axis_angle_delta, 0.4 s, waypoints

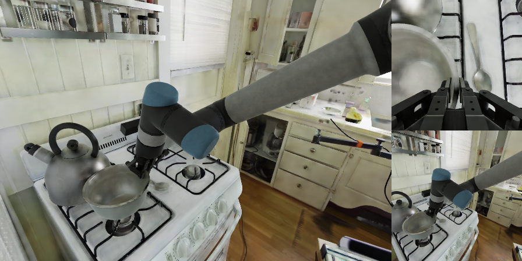R 703 -21 134, 32 -11 -94, -34 -94 0, 12. Camera 386 372 519, 32 -84 -43, -92 -38 5

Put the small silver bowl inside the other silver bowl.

position: -1.1 0.1 1.8; gripper: 0.0
